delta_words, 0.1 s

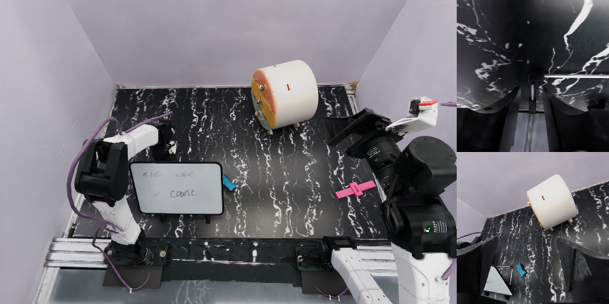R 254 446 330, -13 10 99, 88 46 7, 87. L -245 844 359, 0 99 -15, 100 0 0, 34. Camera 865, -2 87 50, 100 2 0

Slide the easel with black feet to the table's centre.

R tipaway 0 L right 1 down 10 near 1 tipnear 1 open 1
